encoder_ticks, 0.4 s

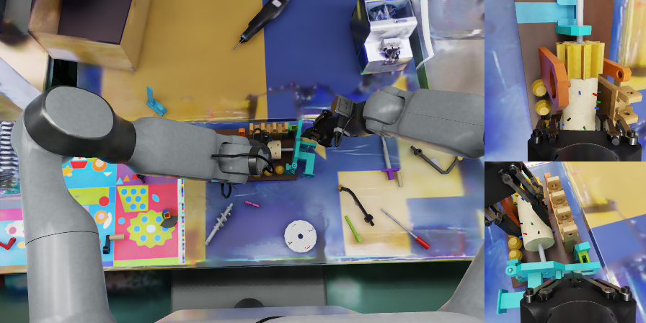R joints 34 53 -118 83 73 -2 -21, 495 -151 64, 12 45 -88, 97 -26 0, 0. L joints 155 78 -73 -91 112 -26 11, 457 -60 66, 32 -30 -90, 94 0 34, 50. Camera 136 23 1135, 26 -1 -96, -3 -100 0
2431,2645,700,2993,2884,2021,1803,0,3806,2934,1216,1007,3327,1753,2169,50

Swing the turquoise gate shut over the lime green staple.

2425,2658,708,2990,2892,2015,1808,0,3806,2934,1215,1007,3327,1753,2169,8
